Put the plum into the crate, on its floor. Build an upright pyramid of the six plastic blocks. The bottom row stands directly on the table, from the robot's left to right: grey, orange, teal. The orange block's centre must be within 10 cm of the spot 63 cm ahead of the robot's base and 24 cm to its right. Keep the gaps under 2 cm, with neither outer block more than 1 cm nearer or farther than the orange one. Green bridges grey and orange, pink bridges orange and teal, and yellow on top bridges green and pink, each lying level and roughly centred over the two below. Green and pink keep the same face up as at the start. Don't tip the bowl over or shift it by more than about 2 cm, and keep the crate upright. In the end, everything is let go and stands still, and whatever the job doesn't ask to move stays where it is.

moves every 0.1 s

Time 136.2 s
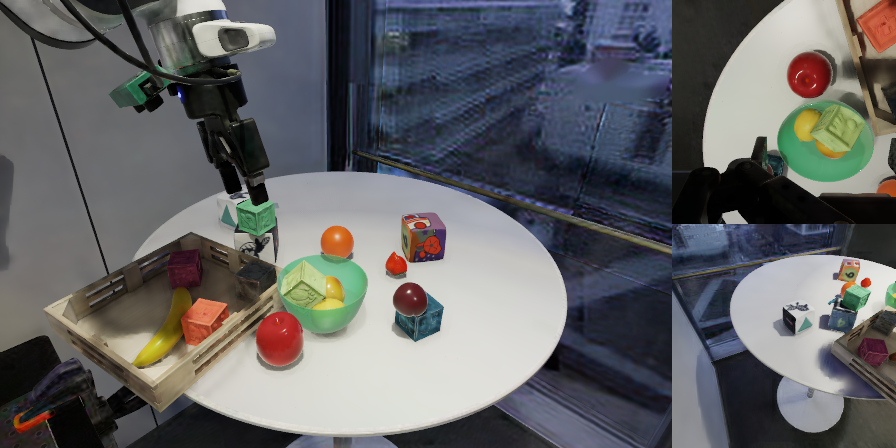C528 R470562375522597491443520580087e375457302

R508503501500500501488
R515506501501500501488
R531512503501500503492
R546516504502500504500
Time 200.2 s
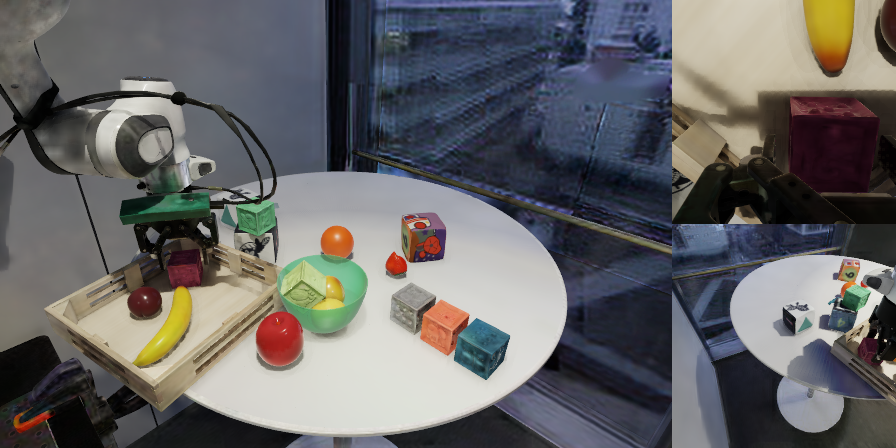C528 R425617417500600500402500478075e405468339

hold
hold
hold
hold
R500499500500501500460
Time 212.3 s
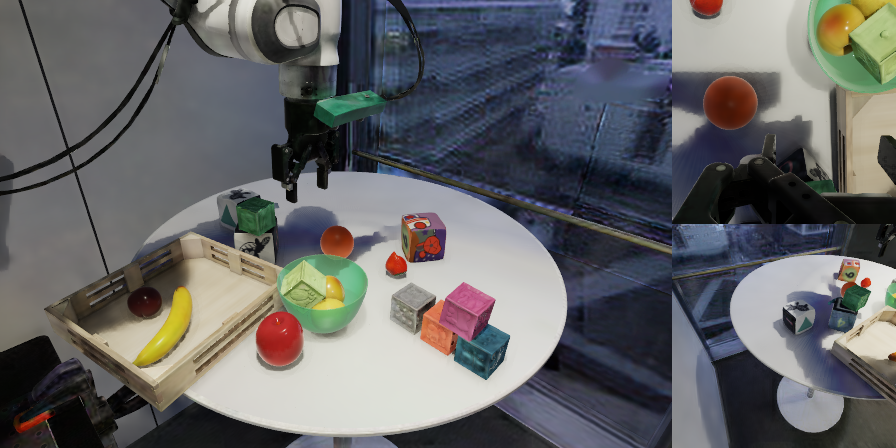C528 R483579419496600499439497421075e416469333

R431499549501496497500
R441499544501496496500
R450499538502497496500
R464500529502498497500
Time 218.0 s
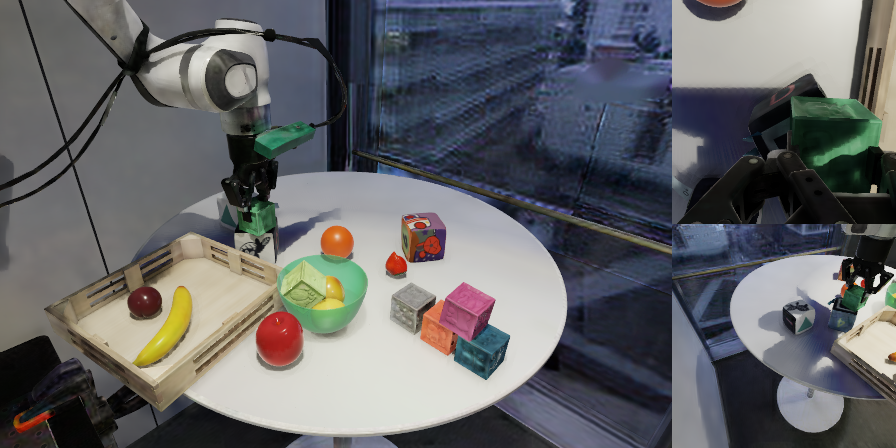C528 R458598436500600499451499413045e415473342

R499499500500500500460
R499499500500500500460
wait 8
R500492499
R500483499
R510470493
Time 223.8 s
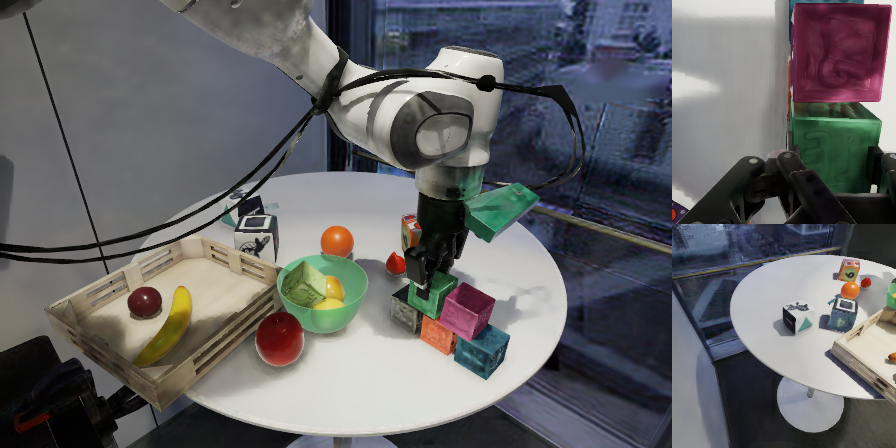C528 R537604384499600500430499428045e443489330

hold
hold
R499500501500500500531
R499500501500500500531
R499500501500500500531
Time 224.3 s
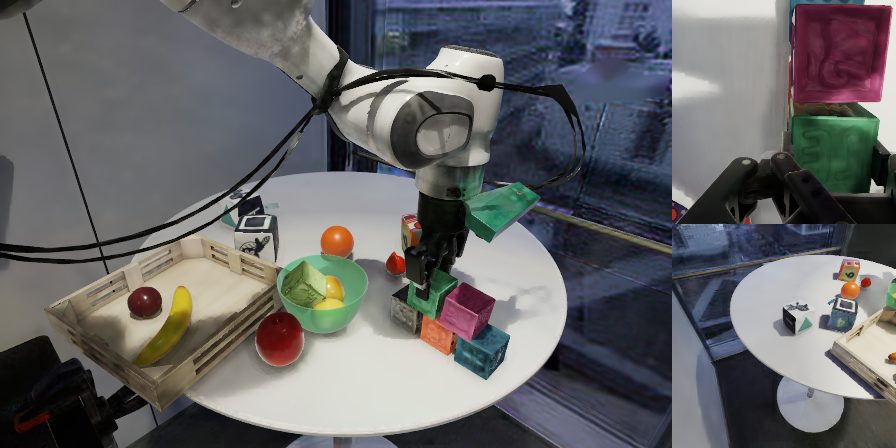C528 R537604384499600500430499428056e443489330

R499500501500500500523
R499491501500500500514
R499482501500500500506
R492465501
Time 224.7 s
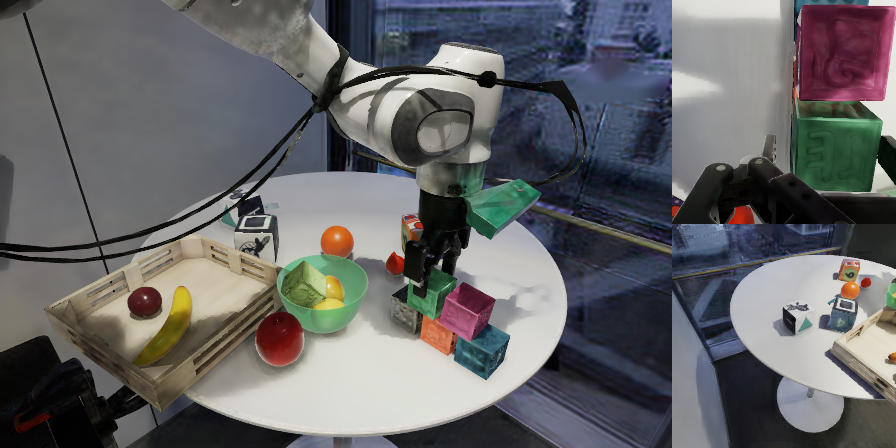C528 R538602385500600501431500428075e442488329

R483450500500499501500
R457446501500487501500
R434447502500475501500
R415461501500465501500
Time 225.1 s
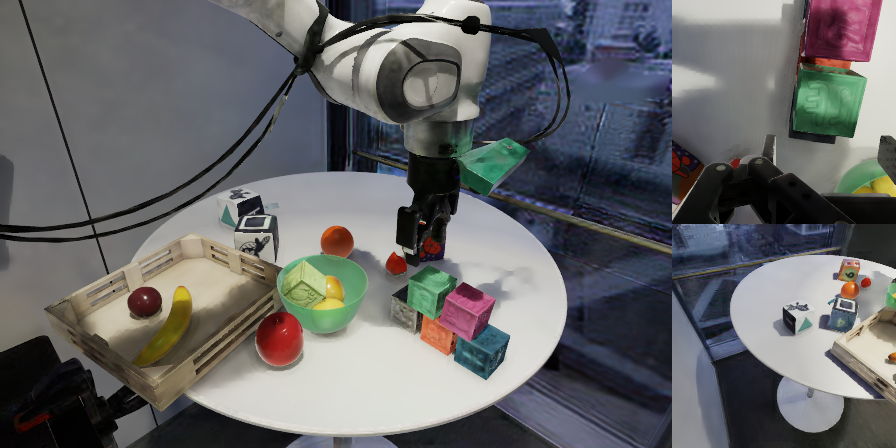C528 R531589389501600502441502419075e436481327

R405474498500460501500
R403486495500458500500
R404493494501458499500
R413498492502464500500
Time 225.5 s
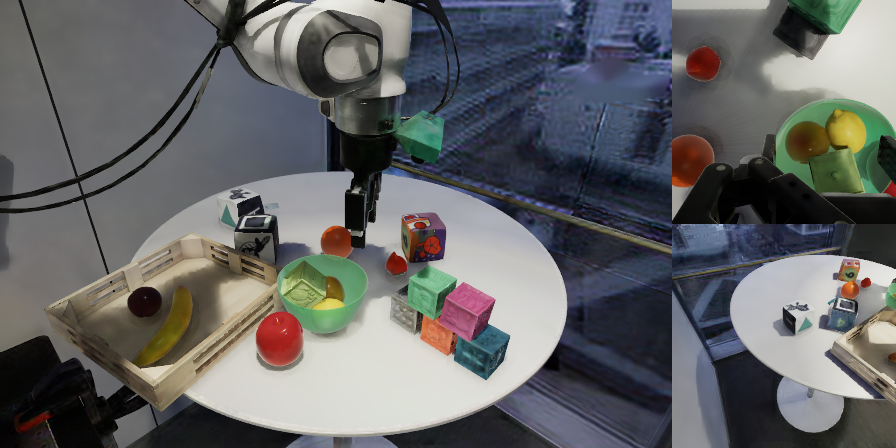C528 R507584393500600502480502402075e422469324

R421500491502469500500
R440504489502479500500
R456508489502487500500
R472506488502494500500
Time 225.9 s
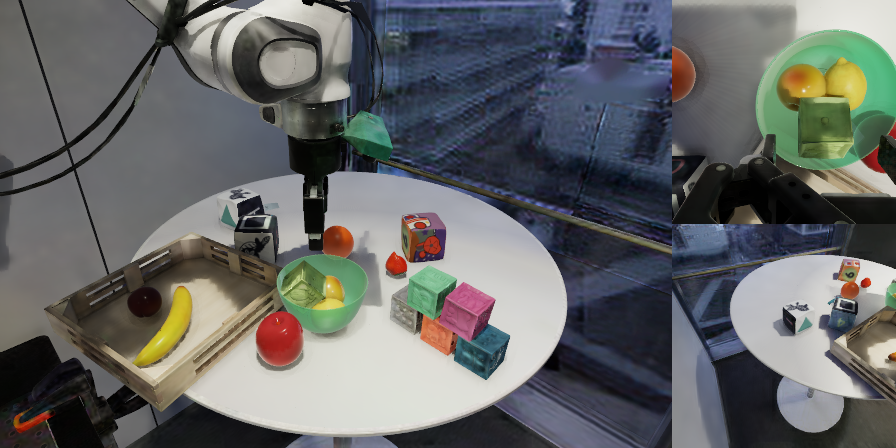C528 R491586393499600503502503400075e412464322

R483503489
R490500491
R492497492
R493497493
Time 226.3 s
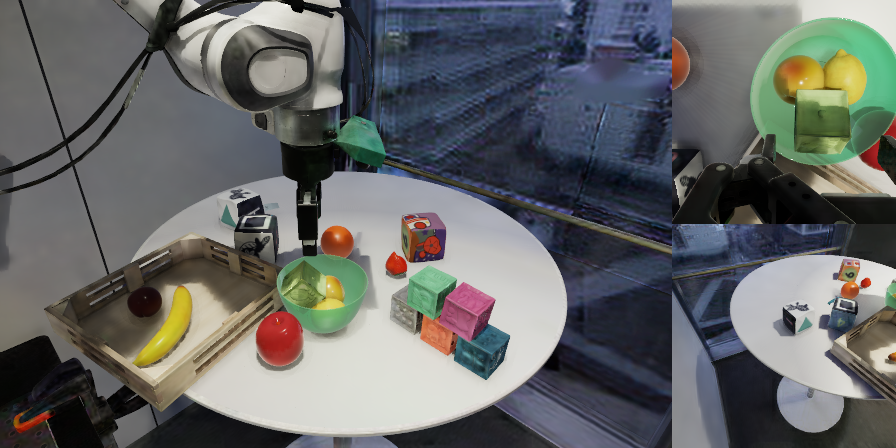C528 R489587392499600504504504400075e411463321

R493496494
R495497496
R497498498
hold
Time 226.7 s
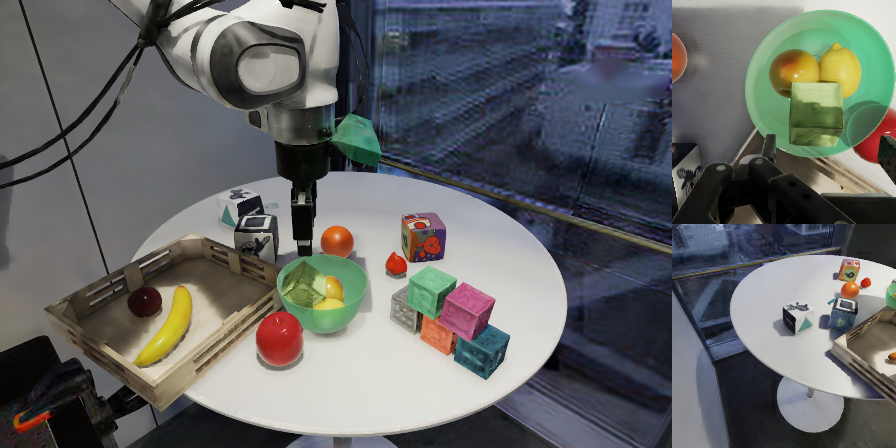C528 R487586390499600505504505400075e408462321

hold
R501502501
R501502502
R501501502
R501501502
R501501502
R501501502
R501501502
R501501502
R502501501
R502501501
R502501501
R502501501
R502501501
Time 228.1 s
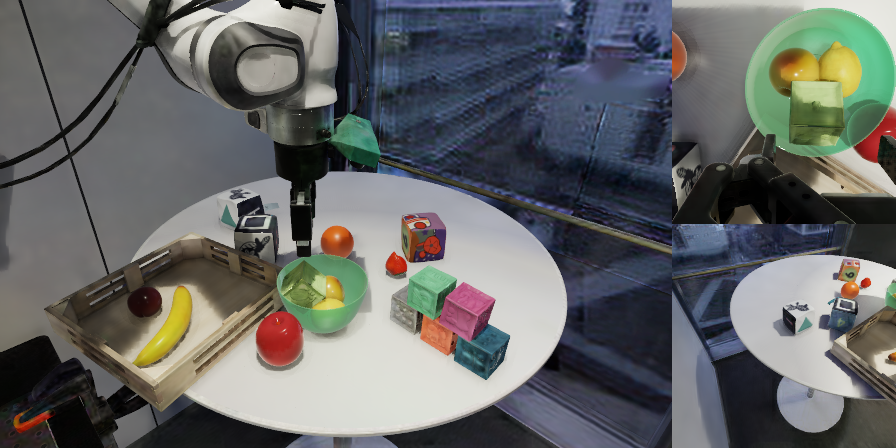C528 R487586390499600505504505400075e408462321

hold
hold
hold
hold
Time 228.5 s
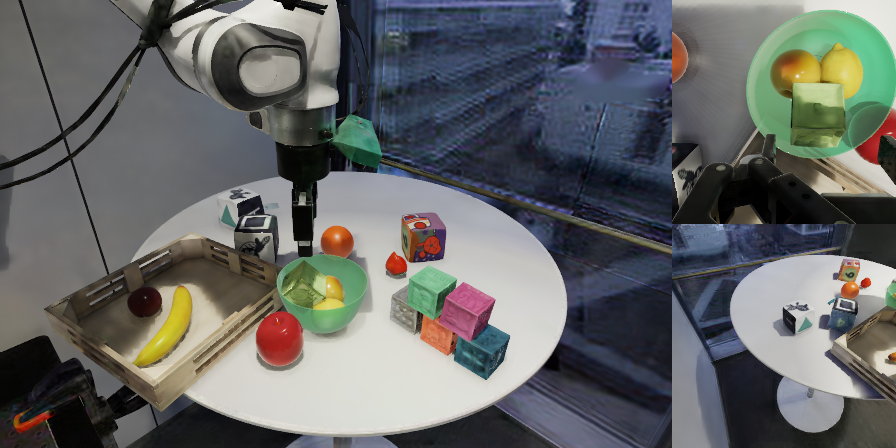C528 R487587390499600505504505400075e409463321

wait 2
R498515500496501500500
R497530500493503499500
R497545501493503499500
R497555504495503499500
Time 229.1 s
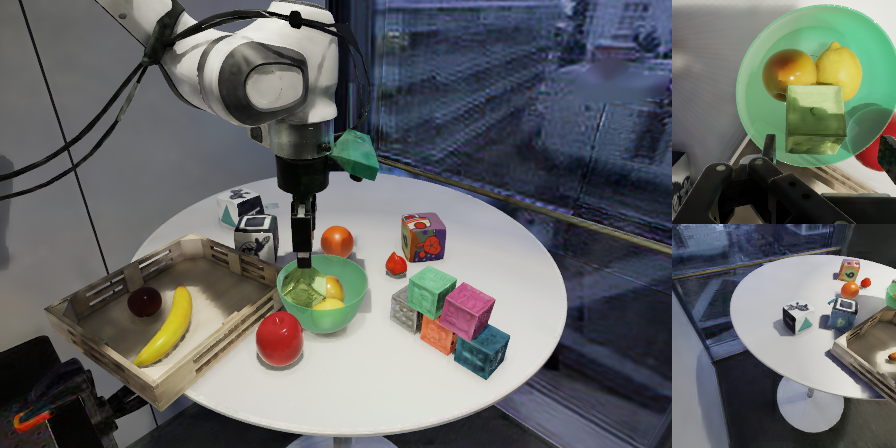C528 R487594390499600501503501400075e413465322

R498551503497502500500
R500545501
R501533499
R502524500498502498500
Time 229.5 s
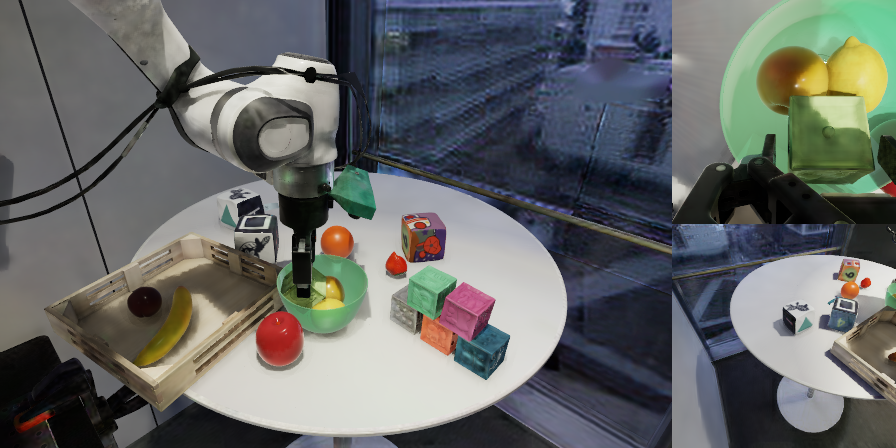C528 R486607390497600500503500400075e421469325

R502513501498502498500
R502505501498502497500
R502501501498501497500
R502499500498501497500
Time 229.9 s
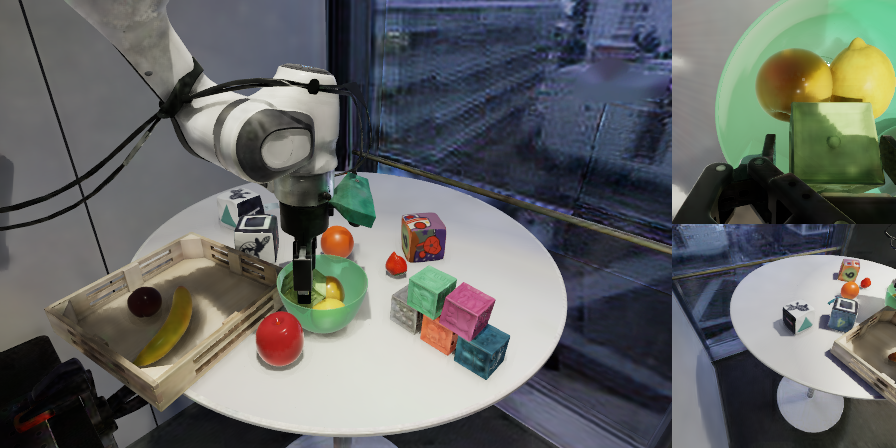C528 R486610391498600500502500400075e423470326

R501500500498501498500
R501500499498501498500
hold
hold
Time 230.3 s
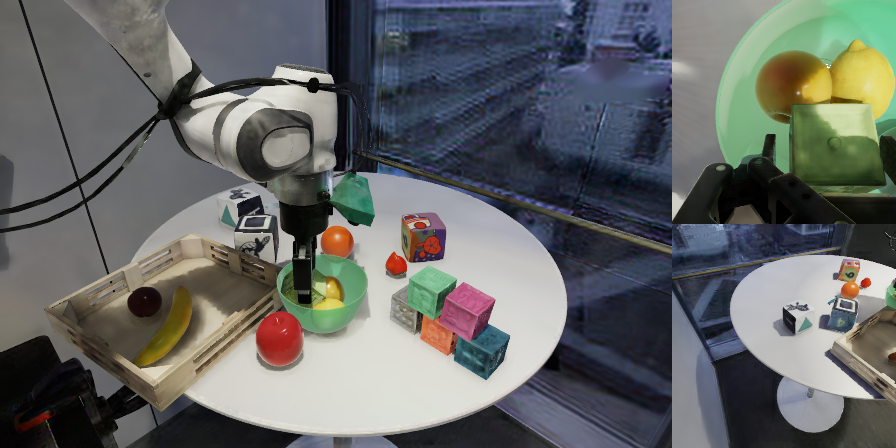C528 R486610391499600499502499400075e423470326

hold
hold
hold
hold
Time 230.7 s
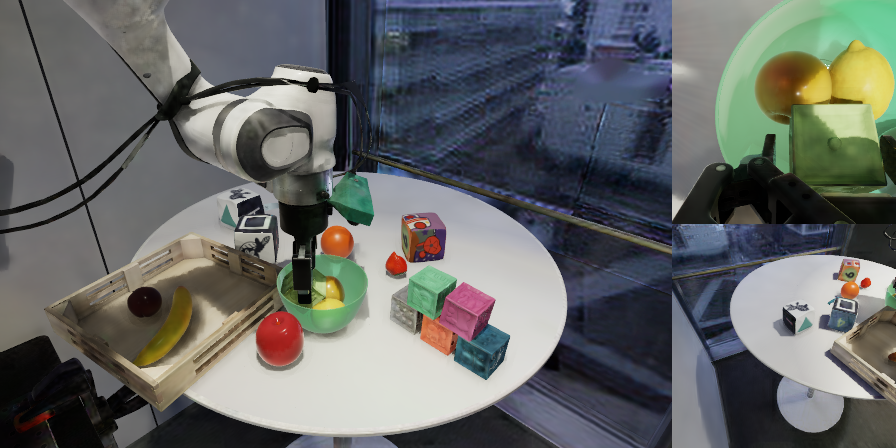C528 R486610391499600498501498400075e423470327

R500499499500500500460
R499499500500500500460
R499499500500500500460
R499499500500500500460
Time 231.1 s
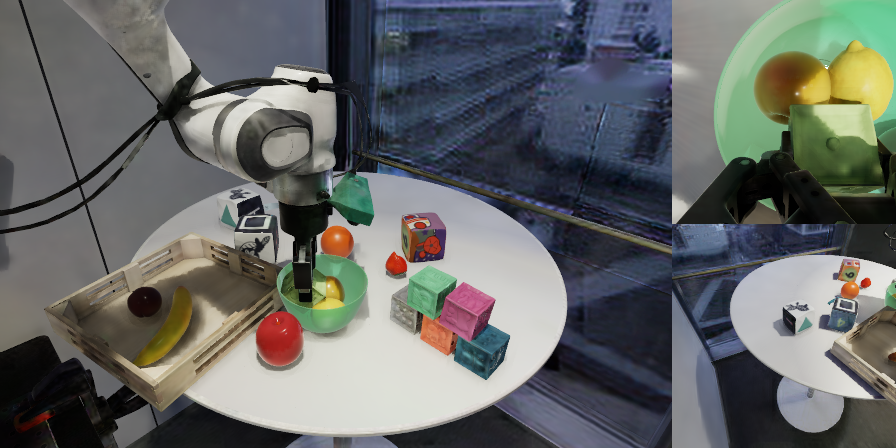C528 R487610391500600498501498400049e423470327

R499499500500500500460
R499500499500500500460
R499500499500500500460
R499500499500500500460
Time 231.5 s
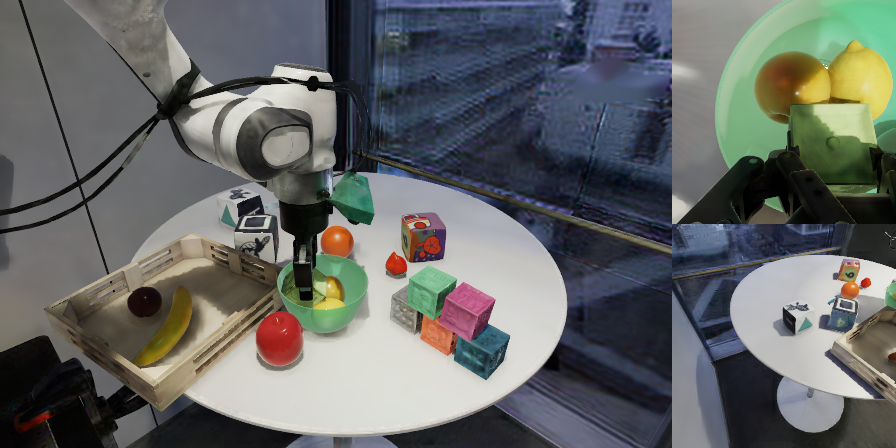C528 R487610391500600498501498400045e422470326

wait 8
R499491500
R499482500
R501464500
R501448499
R512437496500505496490
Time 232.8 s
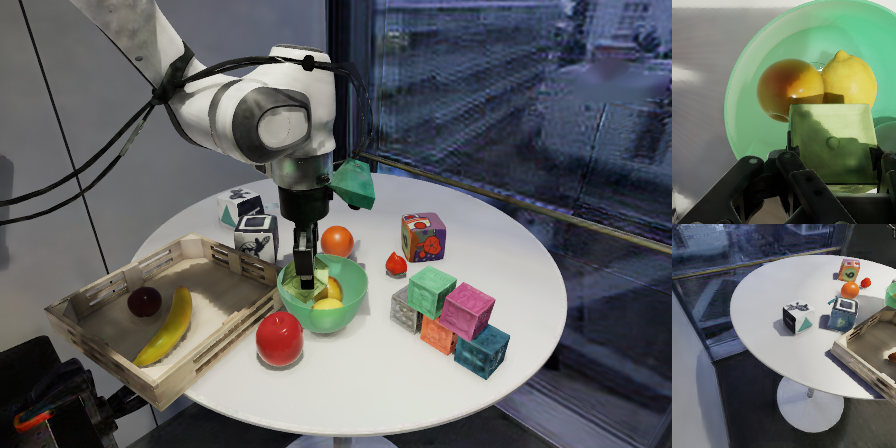C528 R488602391502600498500498400045e418468325

R523433494500510490490
R532443491499516484490
R536455488497521479490
R538470486495524477490
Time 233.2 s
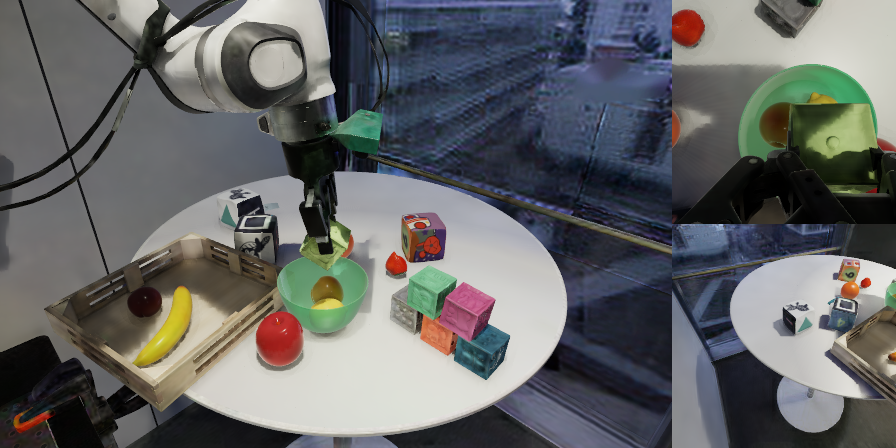C528 R498585388519598495484498401045e410463322

R539479489494525475490
R540486491493525475490
R543488493492525475490
R547489494490526476490
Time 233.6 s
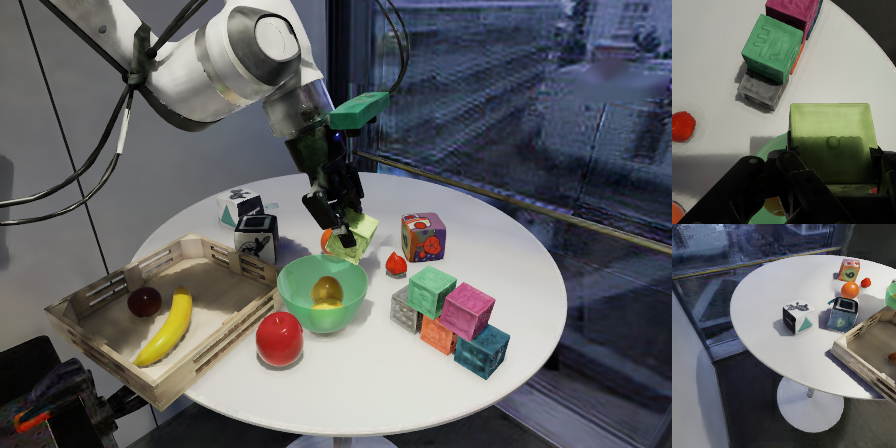C528 R508579383542589480460499408045e409463323

R551492494488527477490
R556495495486527477490
R560498495485527478490
R568505494487522483490
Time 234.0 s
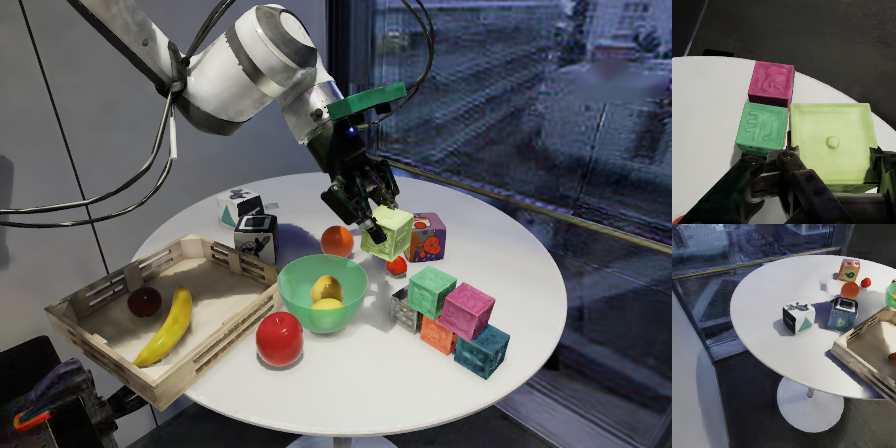C528 R521575379554573457438500422045e416468330

R575510493490516488490
R569518493494510493490
R560522493496506497490
R542523497497504499490
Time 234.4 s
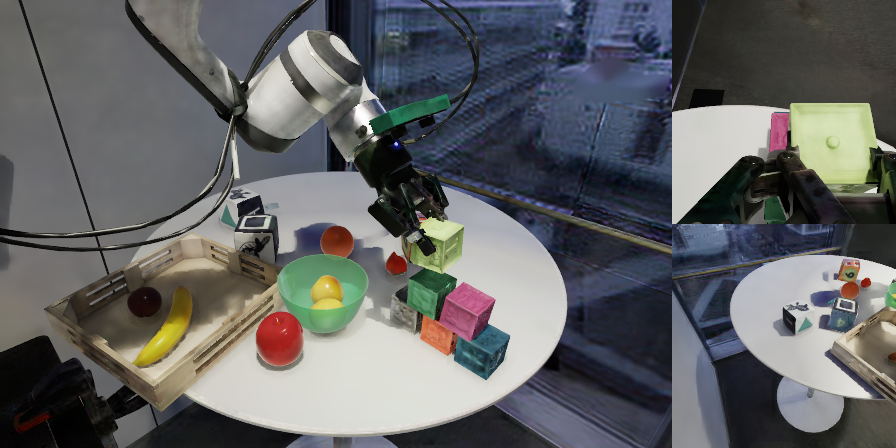C528 R538579376554566449431501428045e427477336

R528522500498503499490
R518518503
R513515503
R510511502
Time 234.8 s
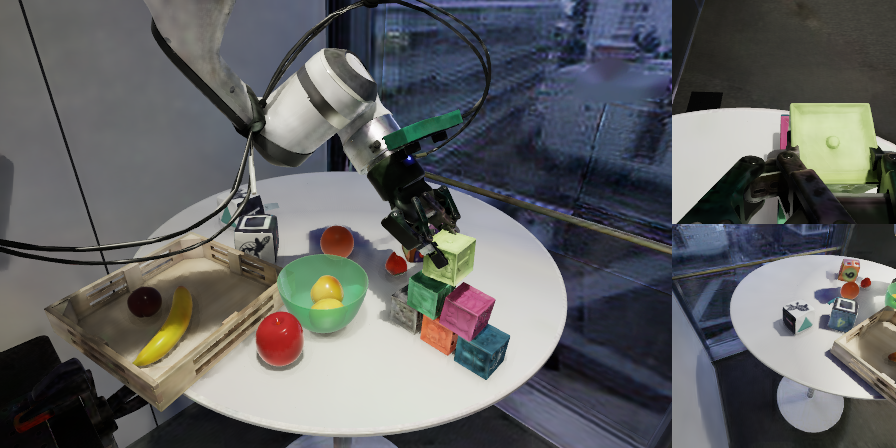C528 R542584376554566448430501429045e430481339

R509509501
R508508501
R508507501
R508507501
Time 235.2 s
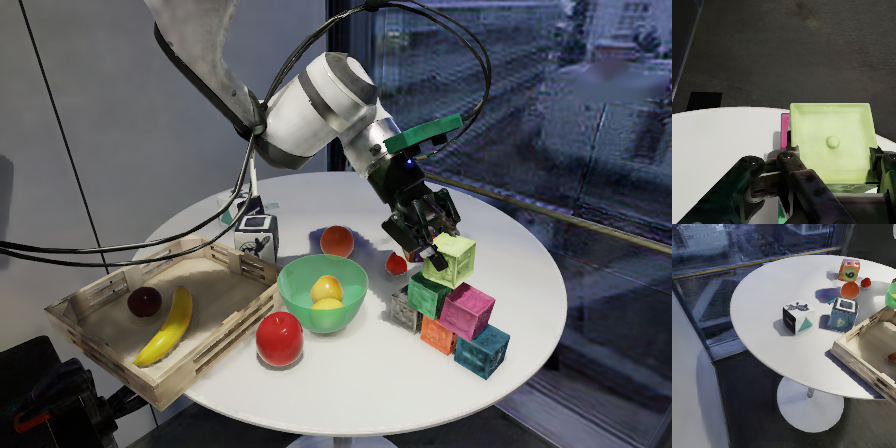C528 R542585376554566447430501429045e431482339

R508507501
R508507501
R507507501
R505506501
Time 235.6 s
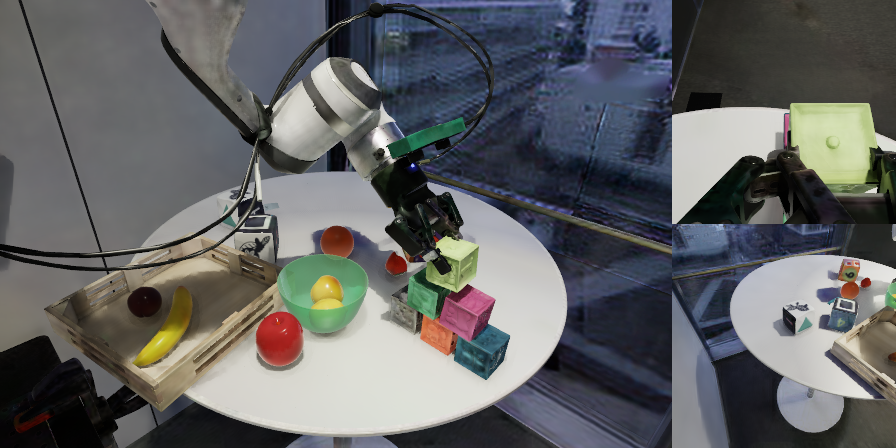C528 R543587376554565447430501429045e432483340

R503504501
hold
R500500500
hold
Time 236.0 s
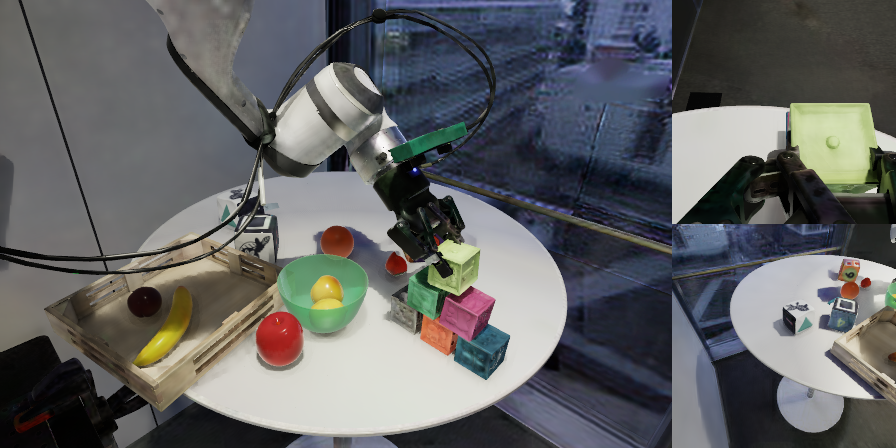C528 R544588377554565447429501429045e433485340

R499499499
R499500500
R499500500
R499501500
hold
R499500500
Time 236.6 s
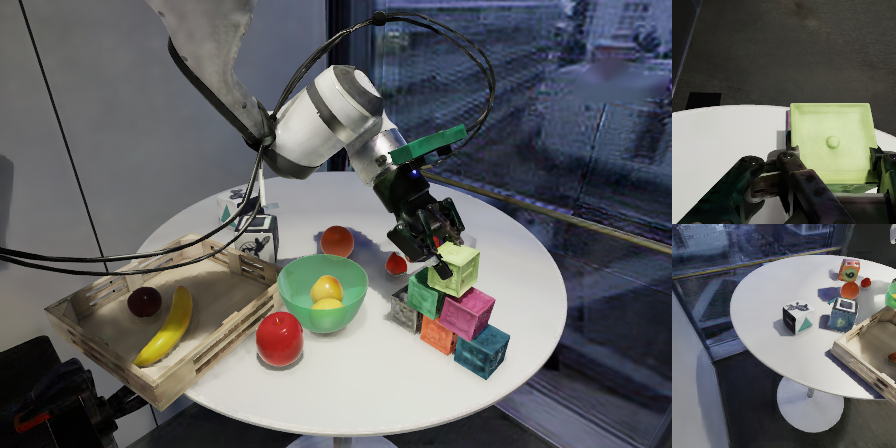C528 R544589376554565447429500429045e433485340

R500500500
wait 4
R499502501500499502490
R499505502500498503490
R499505501500498503490
R499504501500498503490
R500503502501498503490
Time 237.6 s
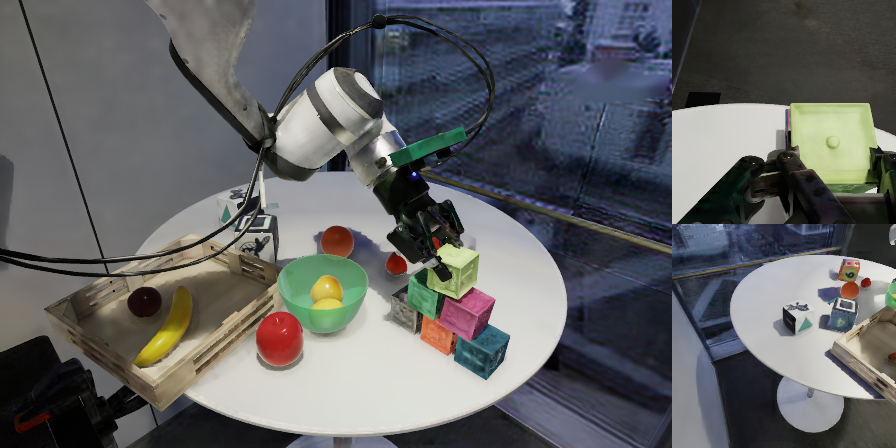C528 R544590376554565447429500429045e434485341

R500502502
R500502502
R500502502
R500502501
hold
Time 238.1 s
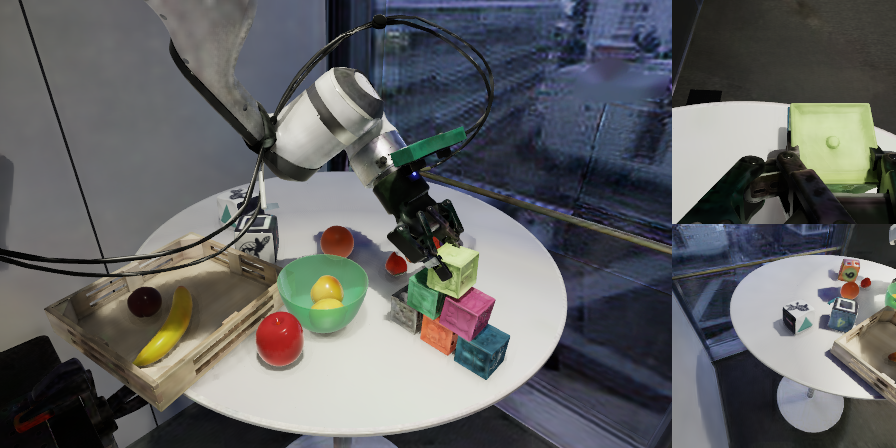C528 R544590377554566447430500428045e434485341

hold
R499501499500500501534
R499500500500501501534
R499500501500501500534
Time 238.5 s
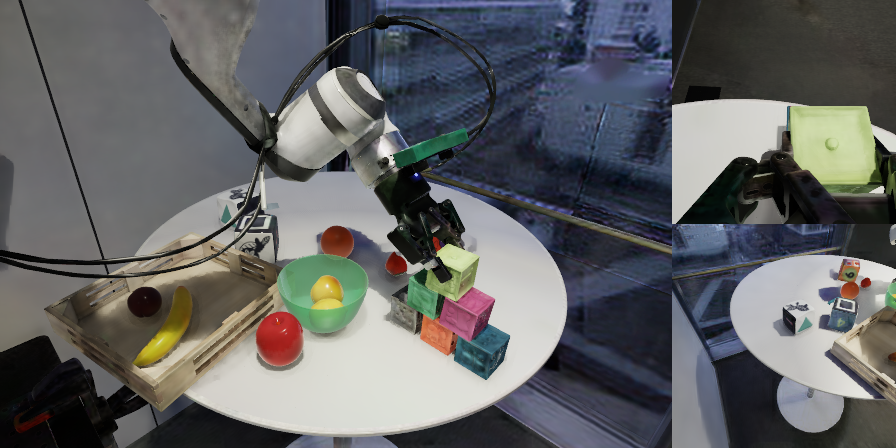C528 R544590377553567448431499428057e434485340

R499499501500501500527
R494494505500500500518
R490489509500500500509
R484475513
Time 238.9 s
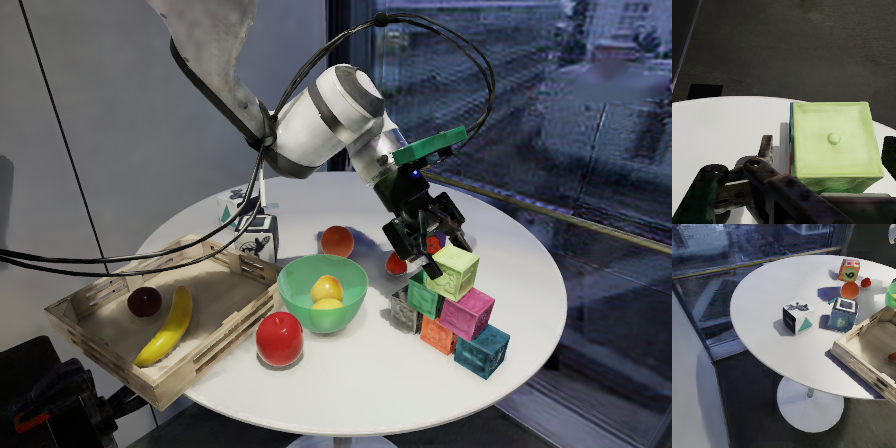C528 R543590379553568449431500428079e433485340

R480460515
R482448510
R485442505
R489448500
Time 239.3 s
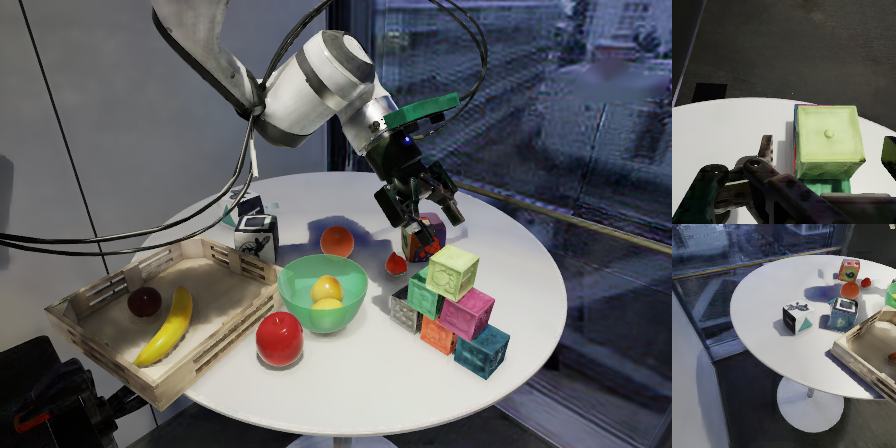C528 R541577383553568450431500427079e430481339

R491457496
R492474495
R493486495
R493494495
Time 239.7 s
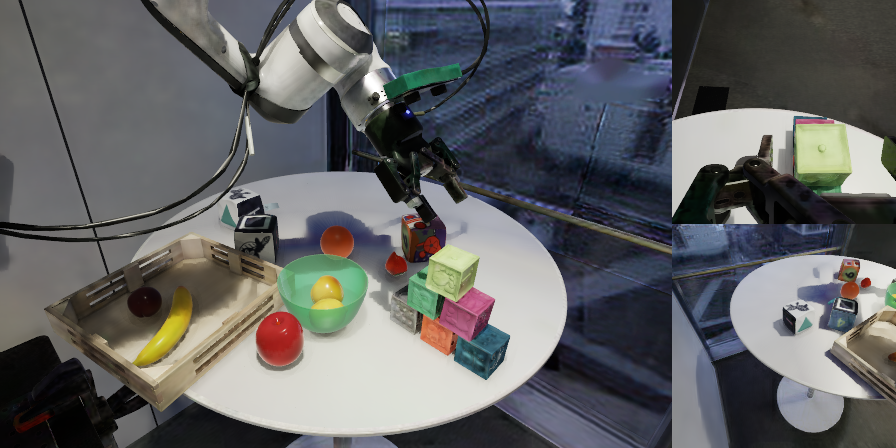C528 R540569383554568450431500427079e427478338

R493497495
R493497496
R493497496
R493497497
